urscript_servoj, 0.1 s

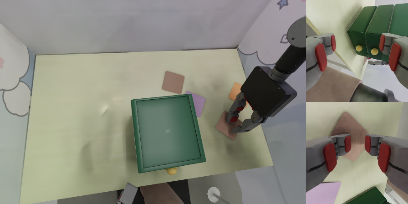R joints -35 101 -117 33 29 -110 -60, 313 -331 31, -46 4 -89, -89 8 46, 39. L joints -94 -93 -74 -92 27 147 121, 139 136 91, 75 -50 -44, 36 -24 90, 106. Camera 285 102 629, 26 -14 -95, -11 -99 12
servoj([-0.6187, 1.7653, -2.0462, 0.5687, 0.5132, -1.9222, -1.0538]) # right
rq_move(162) # right
servoj([-1.6408, -1.6316, -1.2868, -1.6106, 0.4797, 2.5669, 2.1194]) # left
rq_move(0) # left

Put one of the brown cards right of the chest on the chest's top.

servoj([-0.6168, 1.7645, -2.0493, 0.5568, 0.5147, -1.9120, -1.0595]) # right
servoj([-1.6374, -1.6319, -1.2855, -1.6114, 0.4808, 2.5626, 2.1175]) # left
rq_move(1) # left
